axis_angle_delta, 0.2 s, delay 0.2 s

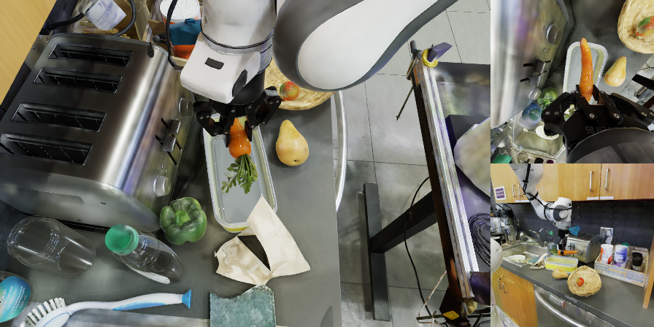R 525 74 135, 2 10 -99, -93 -37 -6, 34. Camera 485 368 609, 4 -46 -89, -100 -8 0

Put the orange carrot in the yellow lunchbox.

position: 0.4 0.0 -0.3; rotation: -0.47 -0.75 0.46 0.2; gripper: 0.0
